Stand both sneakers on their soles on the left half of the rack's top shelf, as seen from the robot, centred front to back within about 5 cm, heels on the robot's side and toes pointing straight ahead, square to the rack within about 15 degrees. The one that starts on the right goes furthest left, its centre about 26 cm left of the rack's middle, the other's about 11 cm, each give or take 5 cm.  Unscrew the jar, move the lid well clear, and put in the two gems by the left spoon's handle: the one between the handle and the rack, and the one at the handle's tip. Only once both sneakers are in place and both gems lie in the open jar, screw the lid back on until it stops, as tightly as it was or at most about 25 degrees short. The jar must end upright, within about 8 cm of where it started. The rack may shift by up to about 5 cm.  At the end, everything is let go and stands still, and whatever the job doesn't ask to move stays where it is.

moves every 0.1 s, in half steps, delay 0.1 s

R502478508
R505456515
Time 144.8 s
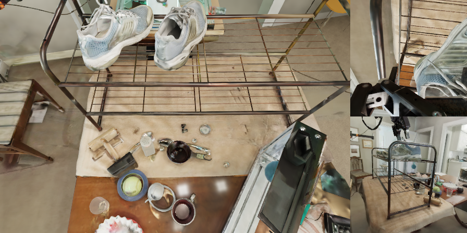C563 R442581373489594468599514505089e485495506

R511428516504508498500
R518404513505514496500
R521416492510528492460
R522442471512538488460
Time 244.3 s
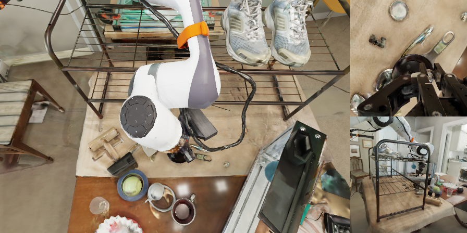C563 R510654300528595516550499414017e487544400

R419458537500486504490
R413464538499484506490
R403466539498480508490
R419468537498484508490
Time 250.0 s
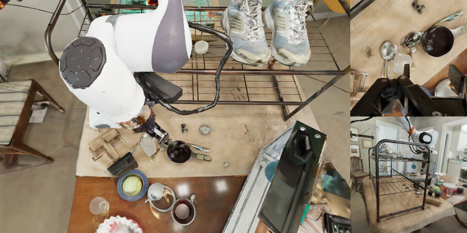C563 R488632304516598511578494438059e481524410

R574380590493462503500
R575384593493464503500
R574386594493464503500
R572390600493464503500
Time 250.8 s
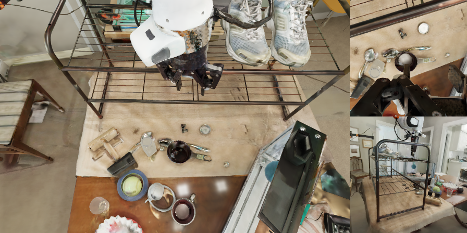C563 R514600321513599505595489470059e489503432

R517480623495476504500
R512492622493478503500
R510498621492480502500
R510500621492482502500
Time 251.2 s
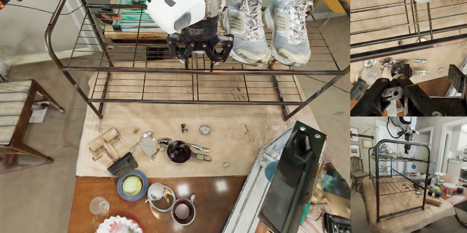C563 R518597335510599505598491482059e490496445

R510500614493484500500
R509498604494486499500
R509498590492488498500
R505496569493492496500
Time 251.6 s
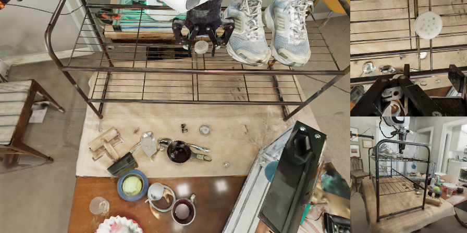C563 R520597347508600503599492491059e490492456

R506496560496494495500
R505496553496494495500
R507496546496496495500
R507496542496496495500
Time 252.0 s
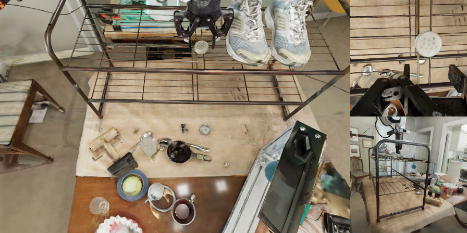C563 R521598354508600502600492495059e491491463

R508496540498496496500
R507496539498496496500
R507496539498496496500
R507496535496498495500
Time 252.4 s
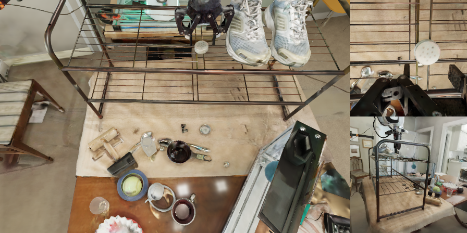C563 R521598357507600501600493497059e491490466

R506496529497498493500
R504494524
R504494521
R503496518
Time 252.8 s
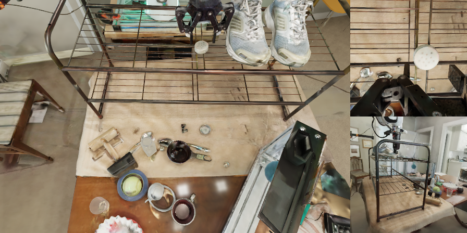C563 R522598359508600501600492498059e491490468

R503496518
R501496514
R498496511
R499496506
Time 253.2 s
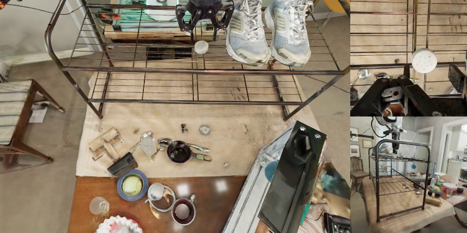C563 R522598361509600500600491498059e491490470

hold
hold
R502502497
R502502497
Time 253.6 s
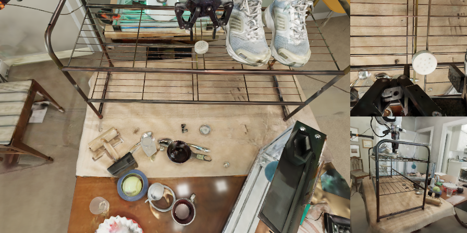C563 R522597361510600500599490498059e490490471

R502502497
R500502496
R500502496
R500502496
R500502496
R499516497
R498528499
R498536499
R499530502
R499528502
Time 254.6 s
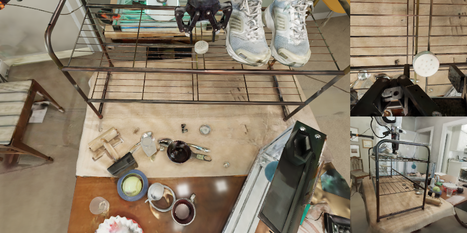C563 R522600361510599500599490498059e490490470

R501522503
R502522501
R502522501
R502522501
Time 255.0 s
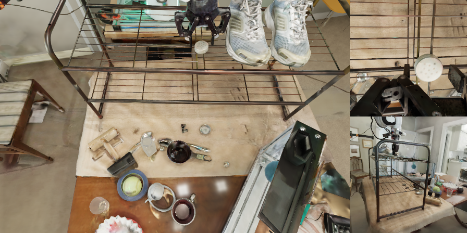C563 R522603361510599500599490498059e490490468

R502522501
R502516501
R502510501
R502504501
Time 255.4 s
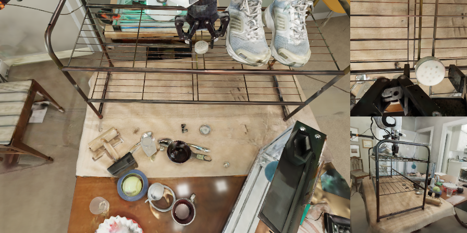C563 R522606361510599500599490498059e491490467

R499502502
hold
R499502502502500501460
R499502502502500501460
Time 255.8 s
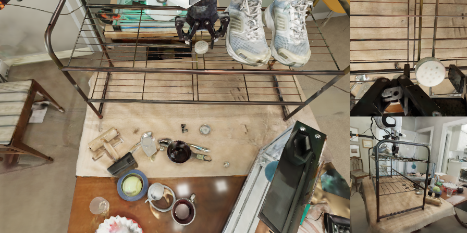C563 R522606361510599500599490498057e491490467

R500500500500500500460
R500500500499500502460
R500500500499500502460
R500500500499500502460
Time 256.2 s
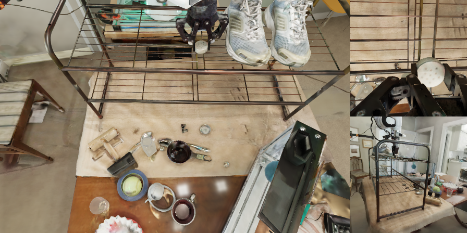C563 R522606361510599500599490498040e491490467

R500500500499500502460
hold
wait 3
R497474498
R497448498
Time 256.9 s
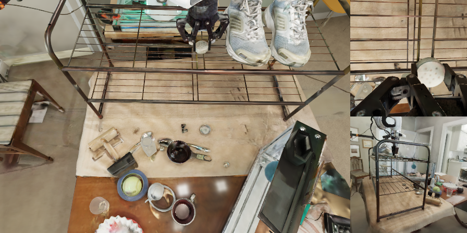C563 R522606361510600500599490498040e491490467

R490436470501500503490
R485432448501498505490
R480440434503498507490
R476460420506498506490
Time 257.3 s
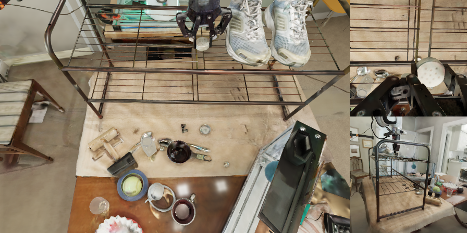C563 R522599357508600497600492500040e491490467

R476482408507496507490
R475496398507496507490
R481502416509496505490
R479506415509496505490
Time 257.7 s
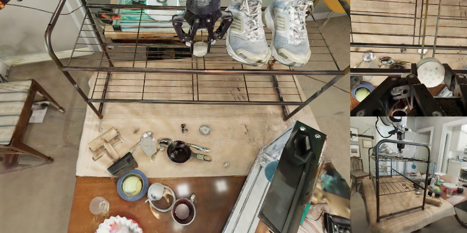C563 R519595346505600496600495502040e490492460

R474504412509494505490
R471502402507494507490
R475502422507494504490
R468516426507492504490
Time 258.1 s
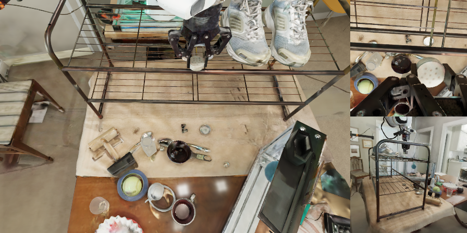C563 R516596334502600497600498504040e490495449

R458530430508490502490
R449540427507490504490
R457534441506492501490
R454542449506492501490
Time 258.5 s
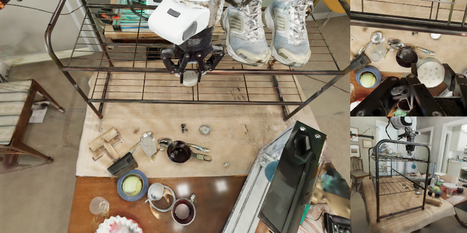C563 R511600325500600498600500507040e490498440

R451550454504492500490
R442558453504490500490
R452548459502492501490
R452552456502492501490
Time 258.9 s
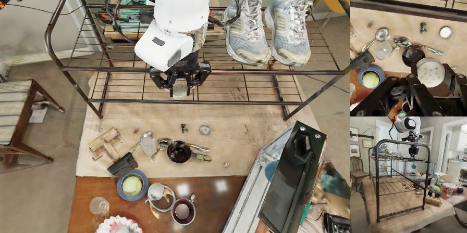C563 R504608320500600500600500510040e488502433

R450556455500490500490
R443562451500490500490
R452550459500492500490
R449556457502492501490
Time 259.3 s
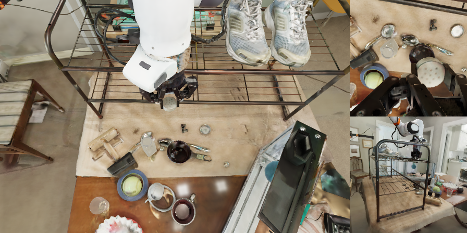C563 R497616316500600500599500513040e487506427

R449560457502490501490
R444568454500488500490
R453554462500490500490
R451562465500490500490
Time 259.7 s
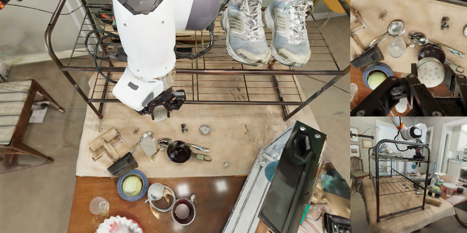C563 R491625312500600500599500516040e484511422

R452566468502490501490
R450576467502488501490
R457562471500490500490
R458566472500492500490
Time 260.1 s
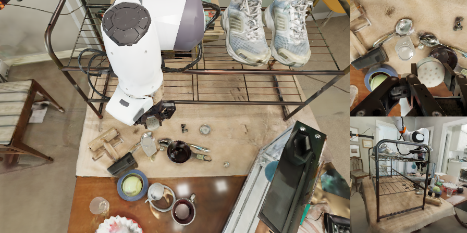C563 R485634310500600500598500520040e482516417

R463564475500492500490
R465562476500492500490
R469558478500492500490
R472546481502492501490
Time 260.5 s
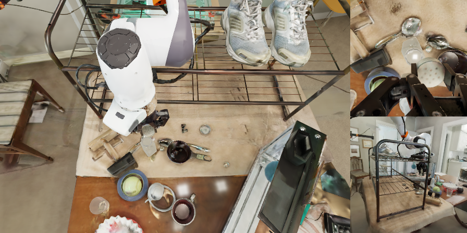C563 R481644308501600500597499523040e480521413

R478538482501494503490
R482530484
R486528484
R487526487
